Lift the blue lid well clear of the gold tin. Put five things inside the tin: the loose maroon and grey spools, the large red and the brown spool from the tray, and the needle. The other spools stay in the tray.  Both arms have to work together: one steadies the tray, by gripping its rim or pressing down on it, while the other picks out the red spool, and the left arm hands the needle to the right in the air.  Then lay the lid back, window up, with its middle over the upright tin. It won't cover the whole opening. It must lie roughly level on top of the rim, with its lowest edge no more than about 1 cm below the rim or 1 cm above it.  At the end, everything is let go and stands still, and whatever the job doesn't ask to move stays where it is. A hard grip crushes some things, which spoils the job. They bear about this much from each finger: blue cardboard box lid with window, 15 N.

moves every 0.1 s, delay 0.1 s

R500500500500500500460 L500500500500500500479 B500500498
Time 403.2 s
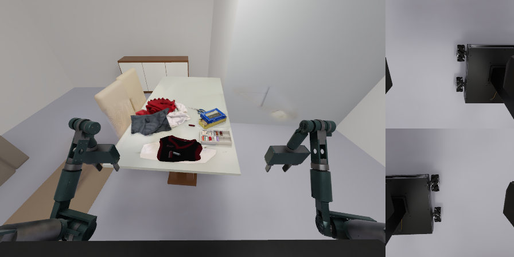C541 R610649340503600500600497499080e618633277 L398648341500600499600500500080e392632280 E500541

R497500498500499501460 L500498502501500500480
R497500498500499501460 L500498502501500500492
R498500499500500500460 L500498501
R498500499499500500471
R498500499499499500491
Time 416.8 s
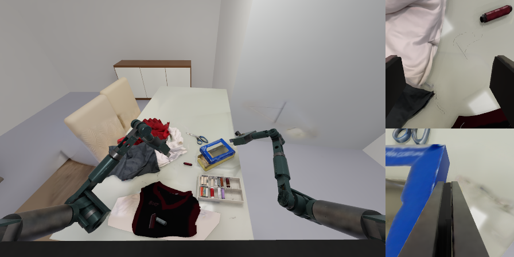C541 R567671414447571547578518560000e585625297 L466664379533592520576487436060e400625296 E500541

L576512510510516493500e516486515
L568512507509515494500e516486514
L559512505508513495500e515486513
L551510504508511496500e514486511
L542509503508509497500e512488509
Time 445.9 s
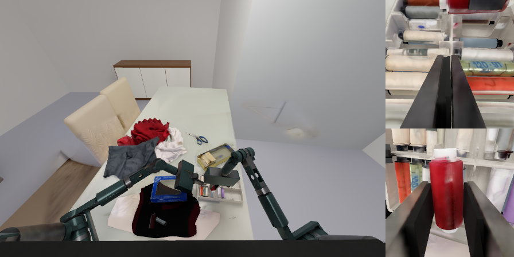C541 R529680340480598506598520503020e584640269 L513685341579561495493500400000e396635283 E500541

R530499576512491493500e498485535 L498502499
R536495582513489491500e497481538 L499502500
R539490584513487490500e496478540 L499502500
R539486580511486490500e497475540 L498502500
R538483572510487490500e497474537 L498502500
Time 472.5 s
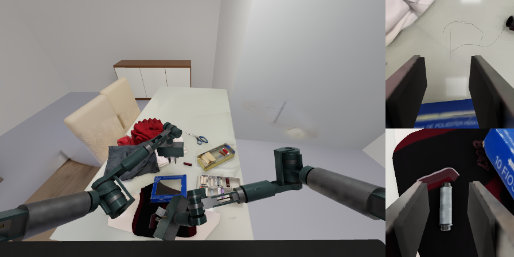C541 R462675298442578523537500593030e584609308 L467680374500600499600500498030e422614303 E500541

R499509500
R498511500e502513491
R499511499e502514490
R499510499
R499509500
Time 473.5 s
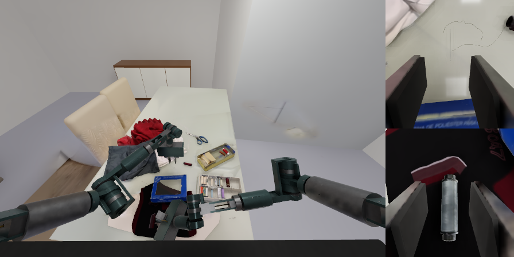C541 R461684297442578523537500593030e584616302 L467680374500600499600500498030e422614303 E500541

R499505500
R498504501
R499504501
R500503500e502508493
R499503500e502509492
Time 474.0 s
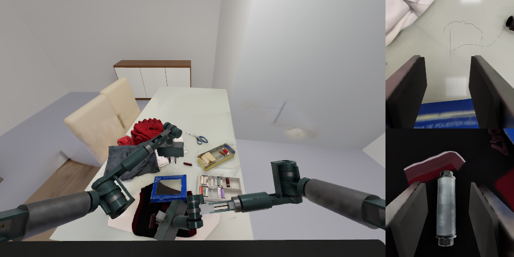C541 R460686298442578523537499593030e584618301 L467680374500600499600500498030e422614303 E500541

R499503499
R499503500
R499503500
R499502500
R499502500
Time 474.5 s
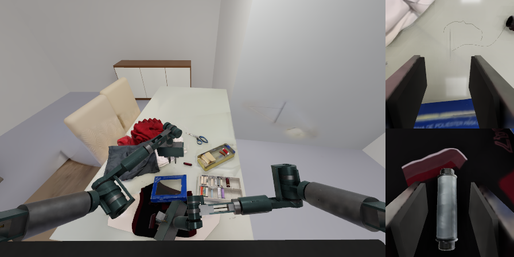C541 R460688298443579523537500593030e585620299 L467680374500600499600500498030e422614303 E500541

R500502500e501507493
R500502500e502508492
R499503500
R499503501
R500502501
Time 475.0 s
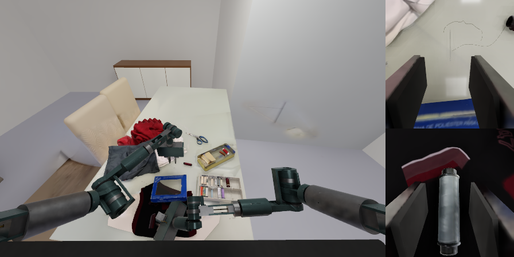C541 R460689298443579523537500593030e585622296 L467680374500600499600500498030e422614303 E500541

R499502500
R499502500
Re501506494
Re501506494
hold
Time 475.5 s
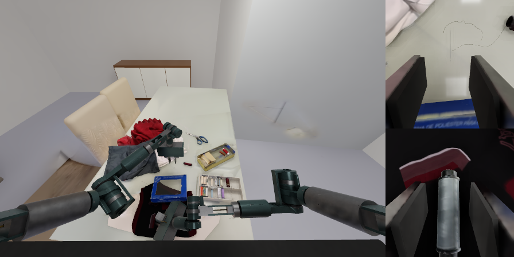C541 R459690298442578523537500593030e584623295 L467680374500600499600500498030e422614303 E500541

hold
hold
R500500500500501500480
R500500500500501500480
R500500500500500500492
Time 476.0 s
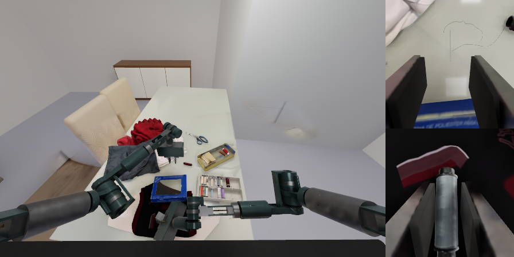C541 R459690298443579524537499593014e585624295 L467680374500600499600500498030e422614303 E500541

hold
hold
hold
R500500500500500500505
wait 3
R500494500
R500488500
R499487500
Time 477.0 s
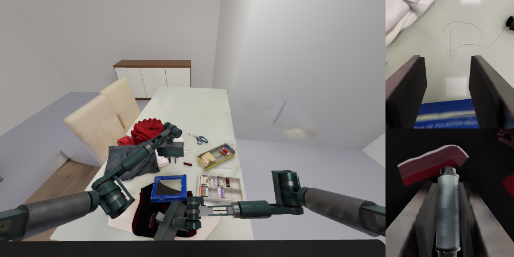C541 R460689298443579524538499593014e585624295 L467680374500600499600500498030e422614303 E500541

R500487501
R500486500
R500487500
R500493500e501502498
R499498500e501504496
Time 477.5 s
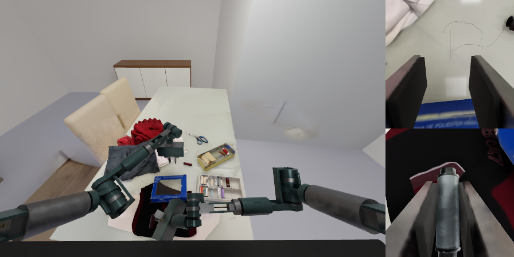C541 R459682298443579524538499593014e584622297 L467680374500600499600500498030e422614303 E500541

hold
hold
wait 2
R500498504e501500500
R500495514500503501500e502502498
R500491529499506502500e504504496
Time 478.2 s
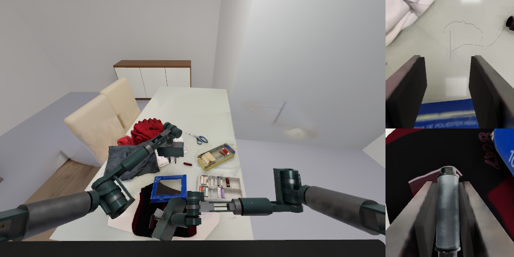C541 R459681301443578525539499592014e585623295 L467680374500600499600500498030e422614303 E500541

R502487543499509503500e505506494
R507484557500512504500e507507493
R515485568500514503500e508508492
R526487577499516502500e508509491
R537490583499517502500e510510490
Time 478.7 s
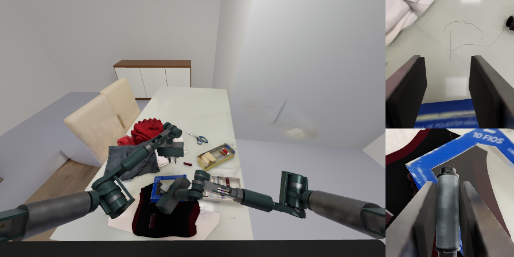C541 R464672332445575537558503581014e589627292 L467680374500600499600500498030e422614303 E500541

R550494586500518502500e511510490
R563498586500519501500e512510490
R574502582499520500500e511509490
R582505574498519499500e511508491
R587508565498518498500e511507492
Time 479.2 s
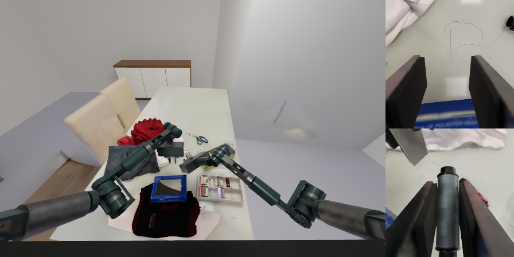C541 R498671376460575553582504557014e594631287 L467680374500600499600500498030e422614303 E500541

R589510556499517497500e511506493
R586511545499515497500e511505493
R578510534498514498500e510505494
R566509524499511498500e508504495
R549507516499508498500e507503496
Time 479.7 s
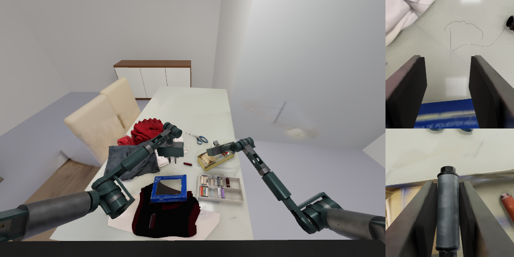C541 R537675397477577559594501535014e599634284 L467680374500600499600500498030e422614303 E500541

R529505508499505499500e504501498
R511501503e502501499
R502500501
hold
hold
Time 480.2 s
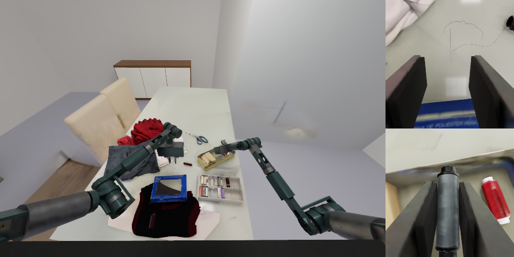C541 R548677400482579559596499530014e600635283 L467680374500600499600500498030e422614303 E500541

hold
R500514500e500501497
R501541500e497504494
R501548498e496504493
R500526497e498502496
R500506499
hold
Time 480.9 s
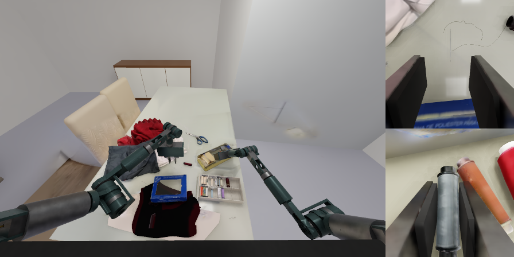C541 R549692400483579559596499529014e599636281 L467680374500600499600500498030e422614303 E500541

hold
hold
R500500500500500500514
R500499500500500500510
hold
hold
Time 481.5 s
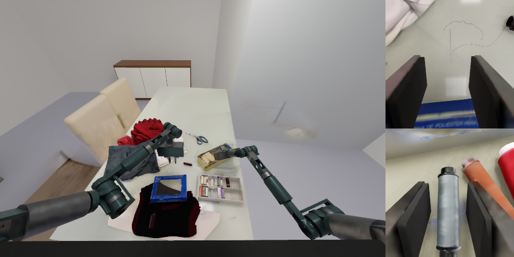C541 R549692400483579559596499529025e599636281 L467680374500600499600500498030e422614303 E500541

hold
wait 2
R500494500
R500488500
R500486500
R500486500
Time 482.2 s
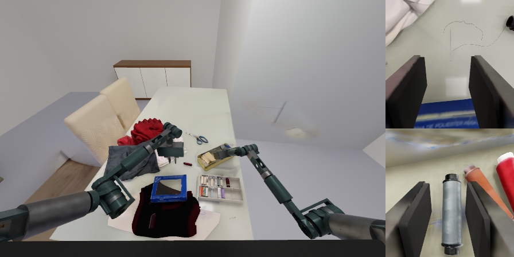C541 R548688400482579559595499530024e600635281 L467680374500600499600500498030e422614303 E500541

R500486500
R501486501
R501486501
R500486500
R500486500
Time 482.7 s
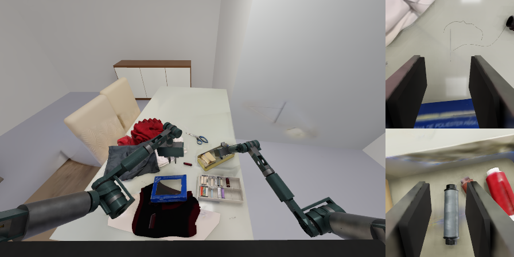C541 R548682400482579559595499530024e600635282 L467680374500600499600500498030e422614303 E500541

R500492501
R501498501
hold
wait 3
R495500499500498500500e500499501
R480500497499493501500e500497505
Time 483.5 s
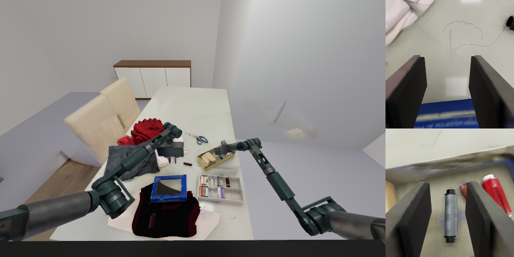C541 R548678400482579559595499530024e601634283 L467680374500600499600500498030e422614303 E500541

R462499493499486501500e498493511
R448498489499481501500e497489515
R439498484498477502500e496486520
R436497480498474501500e496482523
R438497477499473501500e496479525
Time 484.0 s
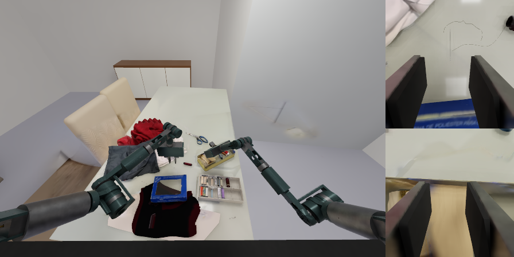C541 R523678394462579547581503559024e600629290 L467680374500600499600500498030e422614303 E500541

R444496476500473501500e496478525
R454497478501474500500e496476525
R463497481501476500500e496475524
R473498485502480499500e497475522
R482498491503483499500e498476520
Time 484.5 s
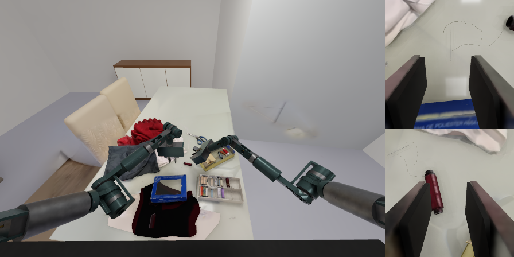C541 R498677382443579524544504590024e598618302 L467680374500600499600500498030e422614303 E500541

R490498496503486499500e498478517
R496498500502489499500e498481513
R499498501502492499500e498486510
R499499502502496499500e499491506
Re499496502
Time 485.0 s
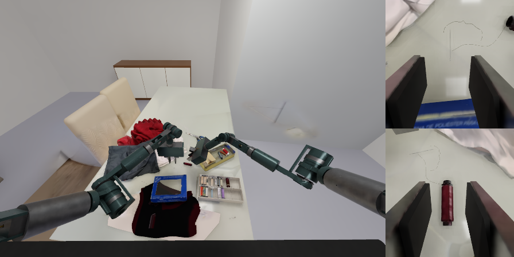C541 R493676381440579515524500597024e597608310 L467680374500600499600500498030e422614303 E500541

hold
hold
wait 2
R499506500500500500506
R499511500500500500506
R499508499
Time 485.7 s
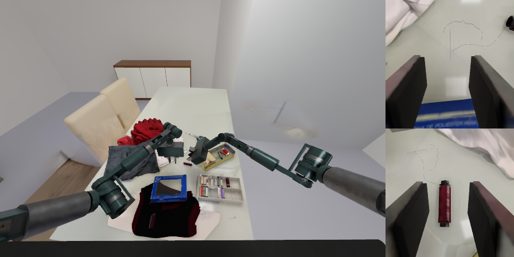C541 R493677381440579515524499597029e596608310 L467680374500600499600500498030e422614303 E500541

R499509499
R498511499
R498508499
R498507499
R499509500
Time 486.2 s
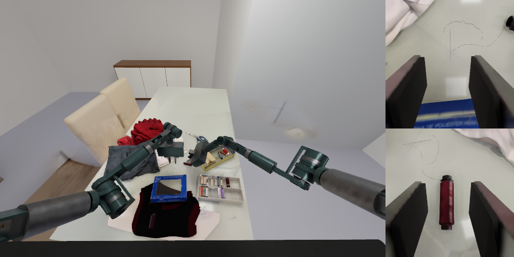C541 R492682381441579515524499597030e594609309 L467680374500600499600500498030e422614303 E500541

R499509499
R498508499
R498508500
R498507500
R499506499
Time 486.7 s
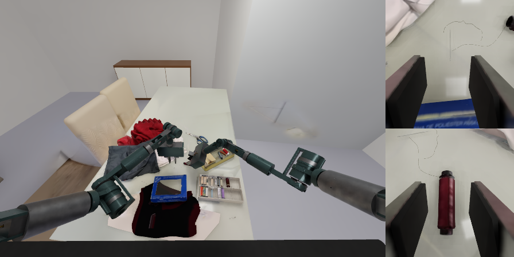C541 R492686381441579515524499597030e591610308 L467680374500600499600500498030e422614303 E500541

R499506499
R498505500
R498505500
R499504500
R499504500
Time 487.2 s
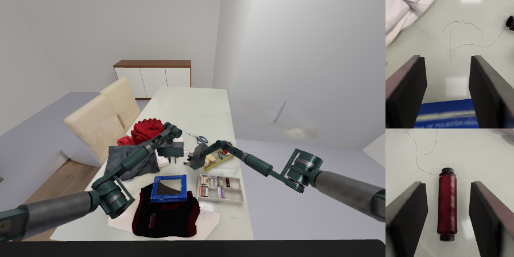C541 R491689380441579515524499597030e589611307 L467680374500600499600500498030e422614303 E500541

R499503500
R499503500
R499502500
R498502500
R499502500
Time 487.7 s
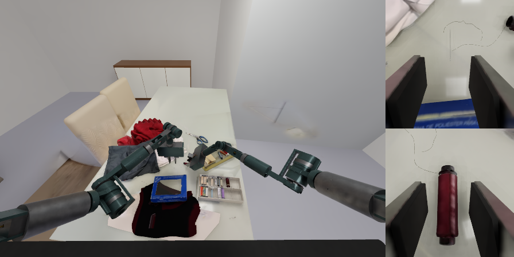C541 R491691381441579515524499597030e588611307 L467680374500600499600500498030e422614303 E500541

R499502500
R499502500
R499502500
R499502500
R499503500
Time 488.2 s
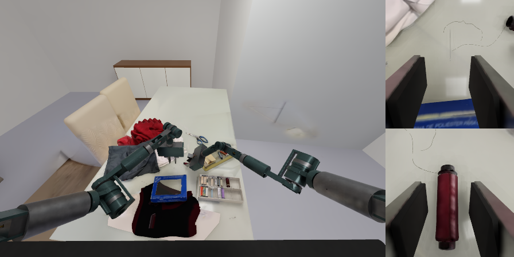C541 R490692381441579515524499597030e586611307 L467680374500600499600500498030e422614303 E500541

R499503500
R499502500
R499502500
R499502500
hold
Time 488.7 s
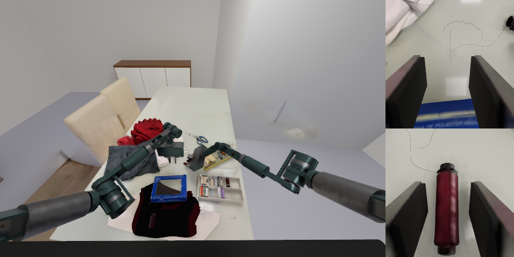C541 R490693381441579515524499597030e585611307 L467680374500600499600500498030e422614303 E500541

hold
hold
hold
R500500500500500500480
R500500500500499500480
R500500500500500500492
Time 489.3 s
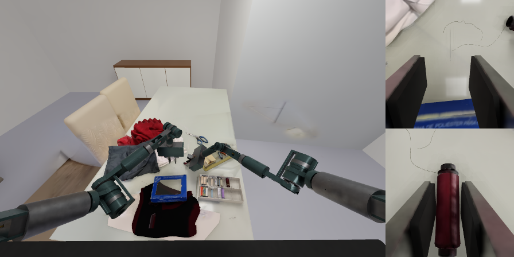C541 R490693381440579515523499597014e585611307 L467680374500600499600500498030e422614303 E500541

hold
hold
hold
R500500500500500500505
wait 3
R500494500
R500487500
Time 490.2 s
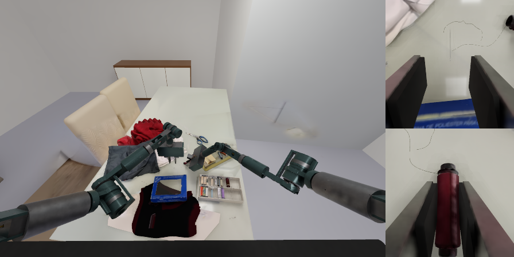C541 R490693381440579515524500597014e586611307 L467680374500600499600500498030e422614303 E500541

R500486501
R500486501
R500486500
R501486500
R501486500
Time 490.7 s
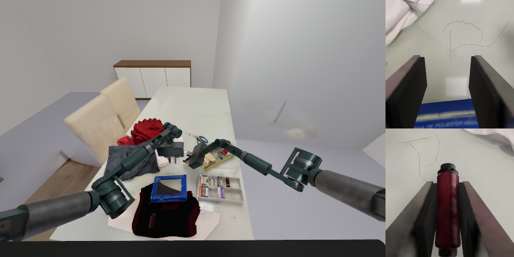C541 R489685380440579515524500597014e589610308 L467680374500600499600500498030e422614303 E500541

R501486501
R500492501
R500498501
hold
hold
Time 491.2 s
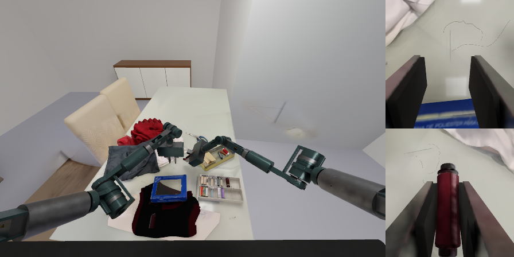C541 R489681381440579515524499597014e591609309 L467680374500600499600500498030e422614303 E500541

R500500499e500502499
R500498497498502502500e503509494
R503495497497506504500e506517488
R512493502497509504500e510525482
R524492509498513504500e511529477
R539492518499517503500e514530473
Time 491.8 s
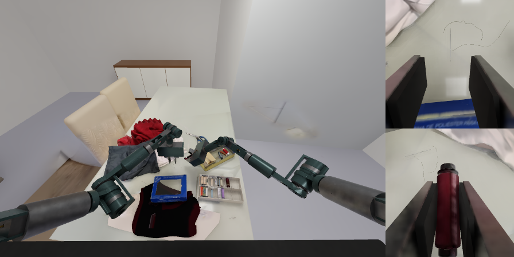C541 R493679381439577519533503594014e594616303 L467680374500600499600500498030e422614303 E500541

R558495524499520500500e514529471
R572498528500522498500e514527471
R580501527501523497500e514524471
R580503522501522496500e513520474
R567503514501517496500e510514480
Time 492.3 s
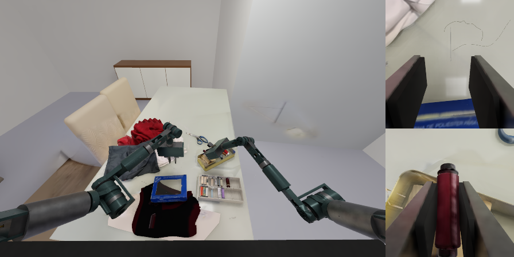C541 R530677395454578543569501573014e601630289 L467680374500600499600500498030e422614303 E500541

R543502507500510498500e507508488
R517501502500504499500e503503495
R504500501
hold
hold
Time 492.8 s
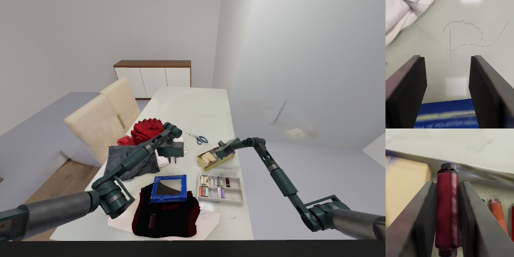C541 R541678397460579547575499566014e603633285 L467680374500600499600500498030e422614303 E500541

hold
R501515500e498502498
R501542500e495504494
R503548498e494504494
R501526497e497502497
R500505499
hold
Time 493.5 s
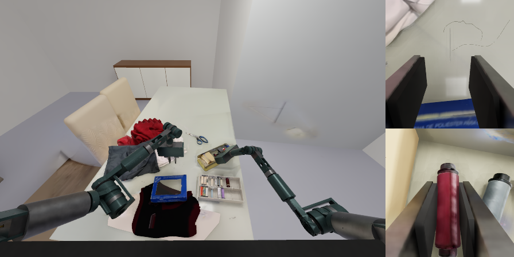C541 R542693396460579546575499566014e602635283 L467680374500600499600500498030e422614303 E500541

hold
hold
R500500501500500500514
R500500501500500500510
hold
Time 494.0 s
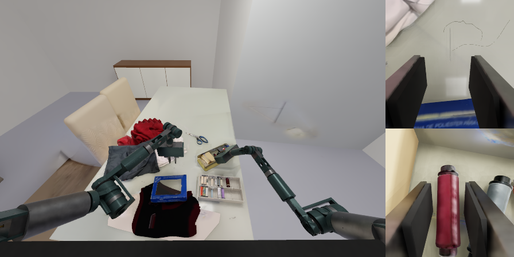C541 R542692397460579547575499566025e602634283 L467680374500600499600500498030e422614303 E500541

hold
hold
hold
hold
R500494500
R500488500
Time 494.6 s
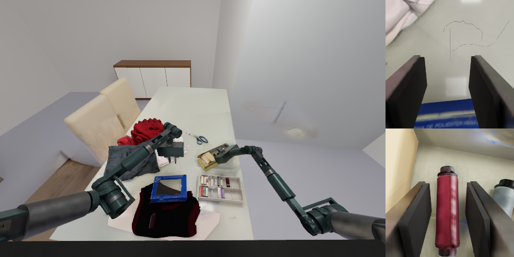C541 R542692396460579546575499566024e602634283 L467680374500600499600500498030e422614303 E500541

R500486500
R501486500
R501485500
R500486501
R500486501
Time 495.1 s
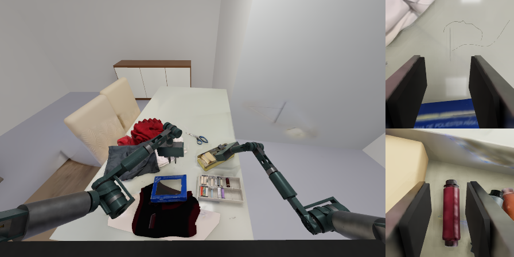C541 R541685396460579546575499566024e603634284 L467680374500600499600500498030e422614303 E500541

R500486500
R500486500
R500491501
R500497501
hold
